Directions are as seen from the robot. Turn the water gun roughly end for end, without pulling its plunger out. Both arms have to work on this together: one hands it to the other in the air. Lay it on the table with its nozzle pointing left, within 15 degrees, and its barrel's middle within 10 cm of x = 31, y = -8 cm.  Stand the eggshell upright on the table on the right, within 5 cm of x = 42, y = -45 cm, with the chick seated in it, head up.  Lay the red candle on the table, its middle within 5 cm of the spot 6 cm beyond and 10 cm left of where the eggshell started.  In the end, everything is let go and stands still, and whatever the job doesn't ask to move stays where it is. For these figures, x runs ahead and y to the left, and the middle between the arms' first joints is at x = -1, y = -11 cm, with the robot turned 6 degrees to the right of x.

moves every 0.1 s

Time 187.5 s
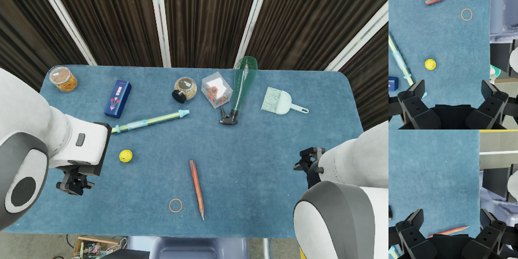C568 R565630265500600497492497400085e557544149 L444629278502600498490499400085e433544161

L508505500500497500465
L516510500500494500465
L529519499500485500467
L540527498500478500483
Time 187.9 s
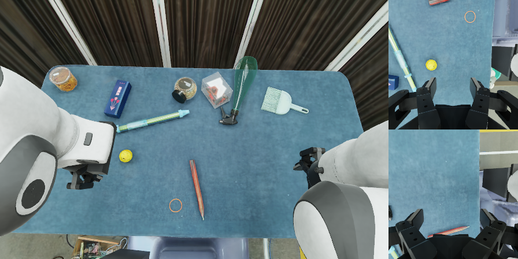C568 R565630265500600497492497400085e557544149 L448631278501600500498500400051e434544161

L547533497499471499500
L548535496498468499500
L547535497498465499500
L546535498498464499500
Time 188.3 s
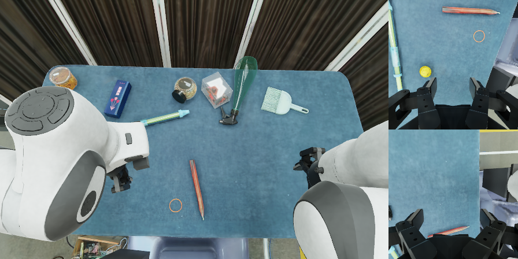C568 R565630265500600497492497400085e557544149 L462639277501600501529501404050e438542164

L545534498499464499500
L544534498499463499500
L543534498498463499500
L542534498498463499500
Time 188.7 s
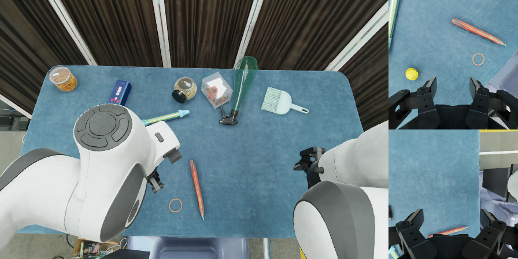C568 R565630265500600497492497400085e557544149 L475647277500600502561502421050e442540169

L542534499498463499500
L542534500498463499500
L543534500498463498500
L544534501497463498500
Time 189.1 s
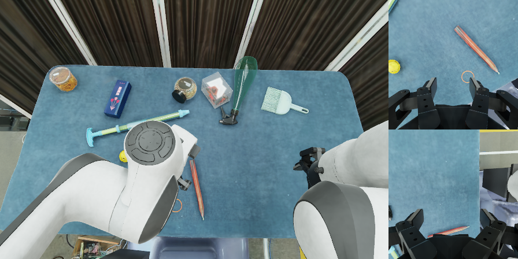C568 R565630265500600497492497400085e557544149 L487656276499600503585503448050e447539177

L544535502497463498500
L544536502497463497500
L542539502497463497500
L539542502497463498500
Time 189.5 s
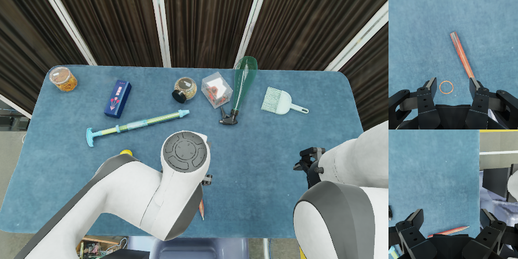C568 R565630265500600497492497400085e557544149 L499666275499600503599501483050e451538189

L531544502497466499500
L526545503496468498500
L519539503496475497500
L513533502496481497500
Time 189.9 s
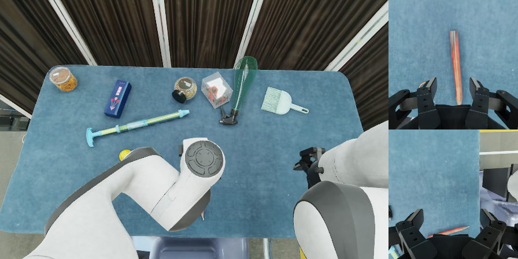C568 R565630265500600497492497400085e557544149 L505677276498600503599501513050e451538205

L509522502496488498500
L506513501497493498500
L504506501499497499500
L502503502
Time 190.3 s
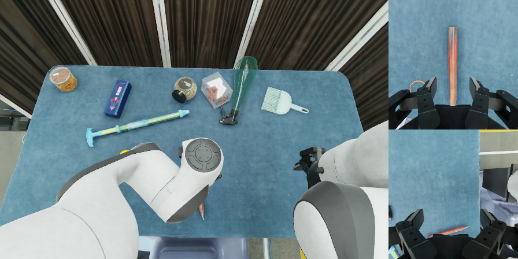C568 R565630265500600497492497400085e557544149 L507681276500600500598500520050e449539214

L500502502
L500502501
L500502501
L501502500
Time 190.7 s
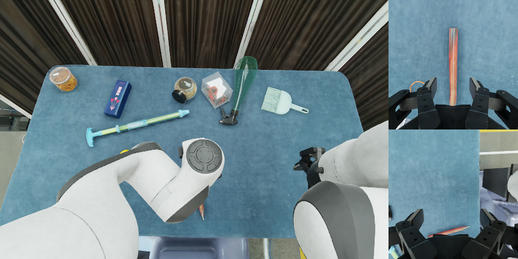C568 R565630265500600497492497400085e557544149 L507681276500600501598500520050e449539214

L501502500
L501502500
hold
hold
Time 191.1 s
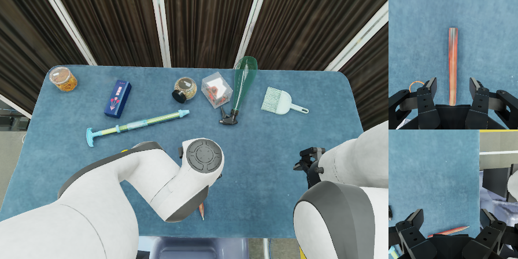C568 R565630265500600497492497400085e557544149 L507682276500600500598500521050e449539215

hold
hold
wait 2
L499507499
L499514499
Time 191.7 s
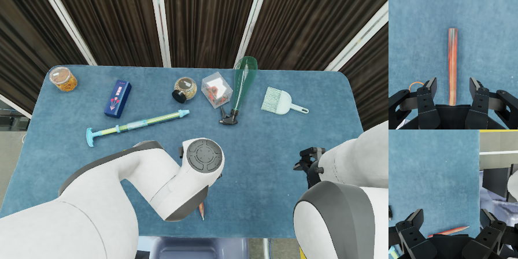C568 R565630265500600497492497400085e557544149 L507682276499600501598500520050e448540217

L500529497
L500541495
L502546492497500498500
L504546491496500498500
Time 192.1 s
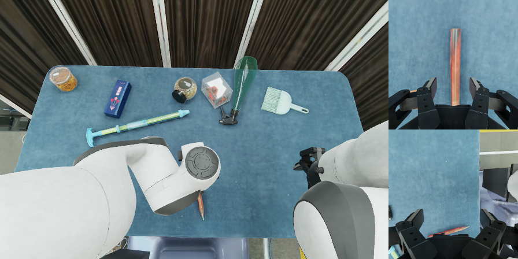C568 R565630265500600497492497400085e557544149 L506692276499600502598500520050e446543227

L505536493496500499500
L506525498
L506512502
L506503503
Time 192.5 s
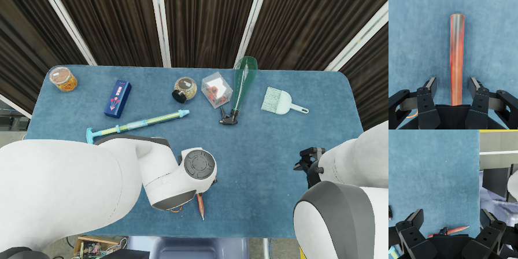C568 R565630265500600497492497400085e557544149 L506701274500600498598500520050e447549237

L504498503
L503497503
L502497502
L501497502
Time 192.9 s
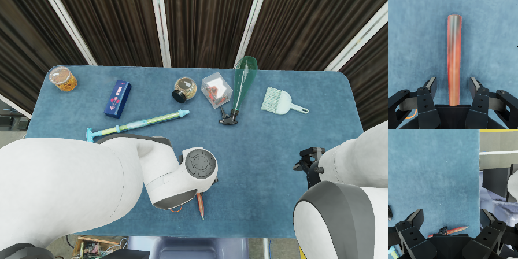C568 R565630265500600497492497400085e557544149 L507701275500600498598500520050e447549238

L501497501502500501460
L500497501501500501460
L499497501501500501460
L498497501501500500467
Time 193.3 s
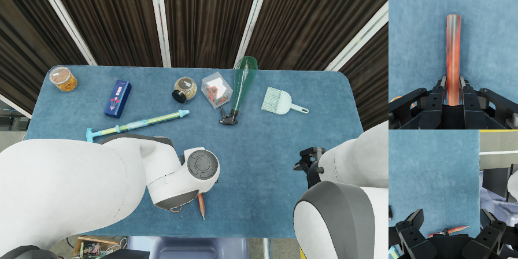C568 R565630265500600497492497400085e557544149 L508701275500600499598500520018e448549238

L497498501501499500482
L497498500501500500482
L498498499501500500482
L499498499
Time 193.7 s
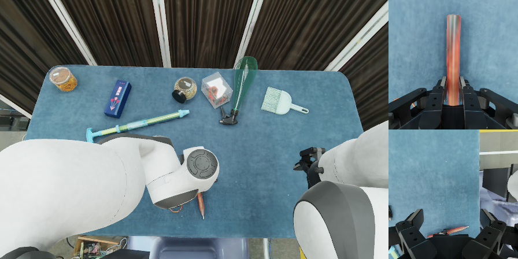C568 R565630265500600497492497400085e557544149 L507700276500600500598500520018e448549237

L499499498
L498499498
L498500497
L498494498
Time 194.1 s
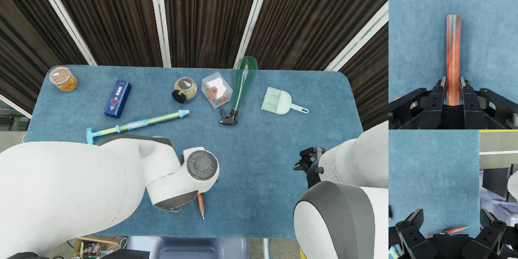C568 R565630265500600497492497400085e557544149 L507700275500600500598500520018e448548236

L499489499
L500476500
L500466499
L497460499
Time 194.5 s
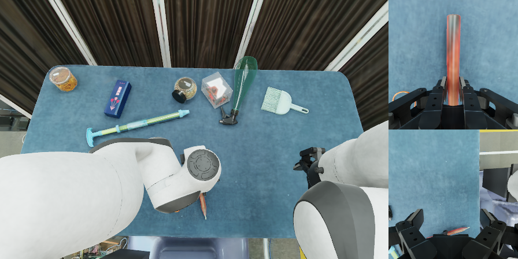C568 R565630265500600497492497400085e557544149 L509694275501600501598498521018e448545231

L494458499
L492465499
L493472498
L494484497
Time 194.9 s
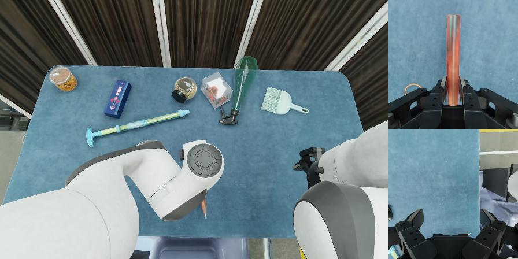C568 R565630265500600497492497400085e557544149 L508684276500600503598499522018e448540218

L496492496497502501490
L498498496496501500490
L500500496495501499490
L501501496495501499490
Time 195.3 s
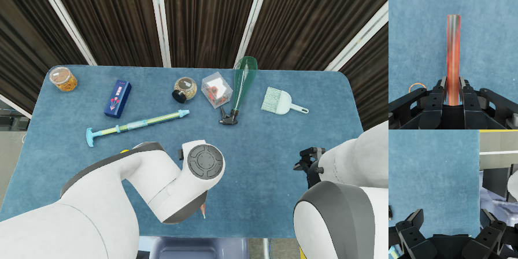C568 R565630265500600497492497400085e557544149 L506683276499600503598501522018e449539215

L502500496496502499490
L503500498497502499490
L503500499498501499490
L503499500
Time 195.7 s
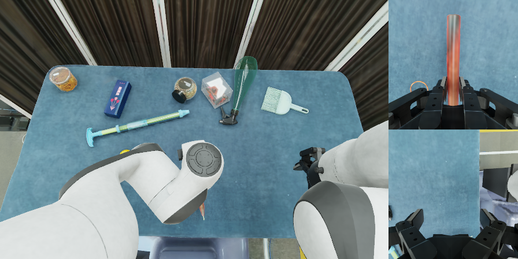C568 R565630265500600497492497400085e557544149 L506683275499600501598501521018e449539215

L503499501
L503499501
L503500501
L502500501
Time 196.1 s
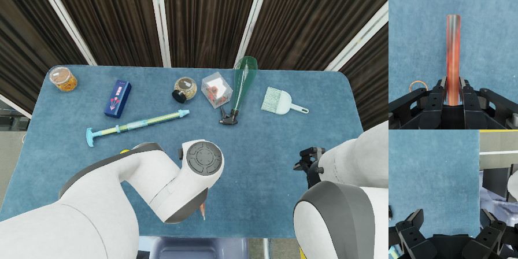C568 R565630265500600497492497400085e557544149 L507682275499600501598501521018e449539215

hold
hold
hold
hold
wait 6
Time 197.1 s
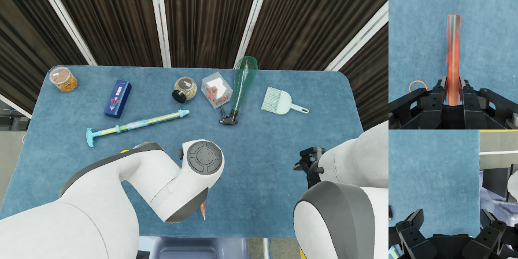C568 R565630265500600497492497400085e557544149 L507683275499600500598501521018e449540215

hold
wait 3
L490497500
L481495500
R493503506500500501475 L460490500
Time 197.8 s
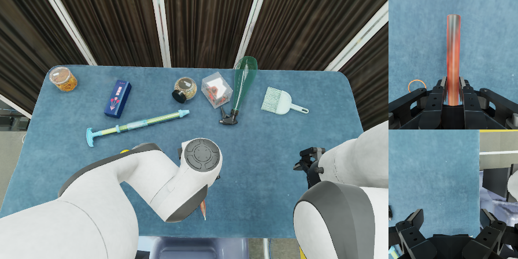C568 R565630265500600497492497400084e557544149 L507682275502600497598499521018e449539214

R487505511500499501475 L438486501
R471512524500498503478 L417485501504498503490
R456518535500497505492 L404484500505496505490
R443525546499496507500 L400486498506495505490
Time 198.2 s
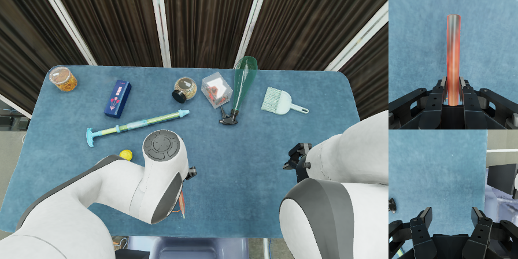C568 R558632271498600501496501400060e558542153 L487681276503600495597498523018e449538204

R437530552497496507500 L402489496505494504490
R435532556496495508500 L406491494505493503490
R434533559496496508500 L408493493504493503490
R434532560496496508500 L409494494503493503490
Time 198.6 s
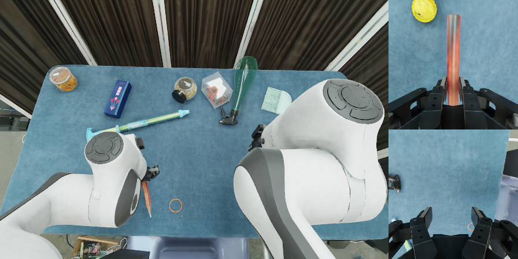C568 R540639285492600501503501400060e559537172 L459680276502600497595499530018e448537195

R434532560496496508500 L409494495503493502490
R434531559497496508500 L415494495503493502490
R434531558497496509500 L420494495503493503490
R433531558497496509500 L432495495502494504490
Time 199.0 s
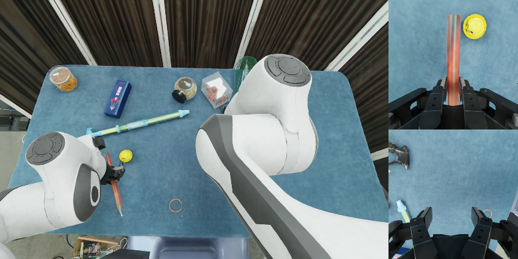C568 R521647300485599499508500400060e556537194 L435680276504600498592497539018e445537194

R433531558497496509500 L441495495502495504490
R433531559497495509500 L456495495502497504490
R433532560497495509500 L467496496502498504490
R432533560497495509500 L479496497502500504490
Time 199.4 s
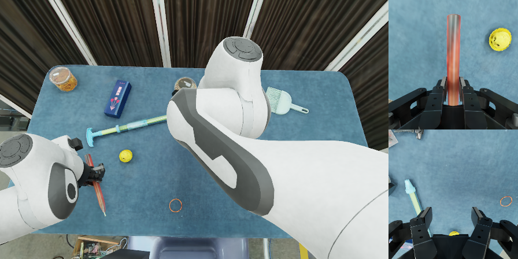C568 R503654315479598497514500401060e552543215 L423679275503600498590498544018e444536195

R432533560498494509500 L487497498502501504490
R432536559498494509500 L491497499502502504490
R433538558498494509500 L492497499502502504490
R440541553497494509500 L492497498501502504490
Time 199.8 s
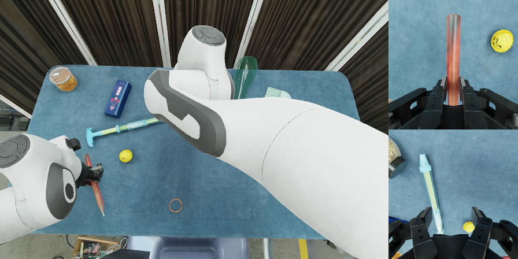C568 R484663330472596495519500402060e546554233 L422679276503600499590498544018e444536195

R447544548497493509500 L492497498501502503490
R460545537497493509500 L493497498501501503490
R470544529497493508500 L495497498
R481536518497494507500 L496498497
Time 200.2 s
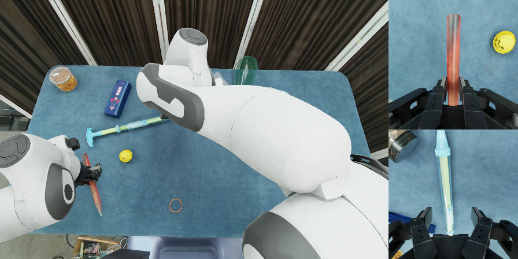C568 R474675340467594492524500403060e542568246 L421679276501600499591500542018e444536195

R488528511498496506500 L498498497
R492516506498497505500 L499499497
R494507504499498504500 L500499498
R494502503499498504500
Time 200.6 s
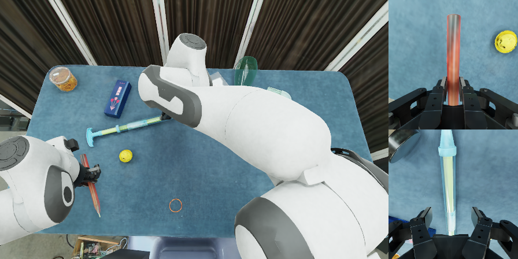C568 R472680341465593490526500404060e541573250 L420678275500600500591500542018e445536194

R495501503499498503500
R495502502499499503500
R496503501499499503500
R497504501499499503500
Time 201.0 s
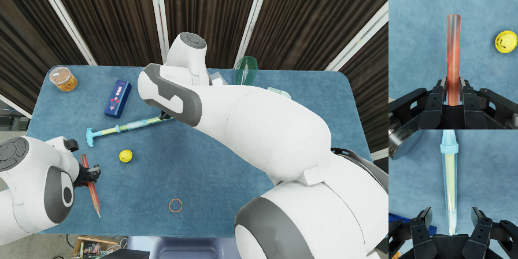C568 R471680342464593490527500404060e542573250 L420678275500600500590500543018e445537194

R498504501
R499503501
hold
hold
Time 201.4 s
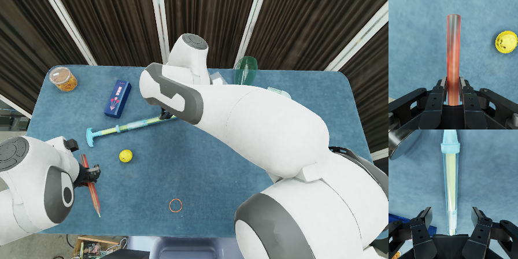C568 R471681342462592489527500404060e542574251 L420678275500600500590500543018e445537194

R499498500
R500498499
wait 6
R500507499
R500515499
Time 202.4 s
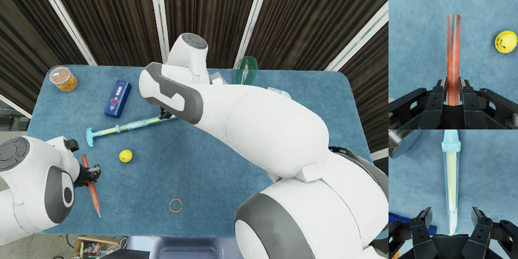C568 R471681342462592489527500404060e542575251 L420678275500600500590501543018e445537194

R499529500
R498542501
R497547502
R497547504
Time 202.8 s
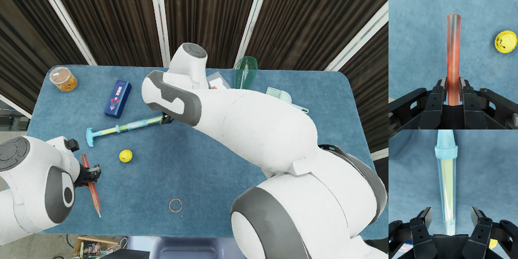C568 R471691341462592487527498404060e541578253 L420678275500600500590501543018e445537194

R496537505
R495526507
R495514508
R495506508
